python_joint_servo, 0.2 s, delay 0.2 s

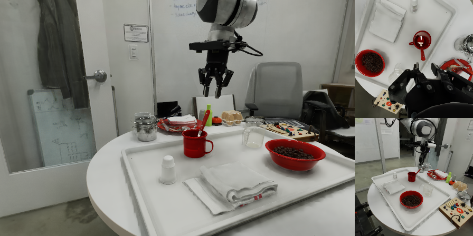R joints 22 35 -26 -88 27 118 57, 695 53 215, -1 16 -99, 93 36 5, 40. Camera 128 500 311, 85 -46 -25, -47 -88 -1
arm.servo_j([0.386, 0.615, -0.450, -1.542, 0.463, 2.055, 0.993])
arm.gripper.move(0.040)

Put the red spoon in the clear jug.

arm.servo_j([0.375, 0.673, -0.441, -1.479, 0.474, 2.011, 1.046])
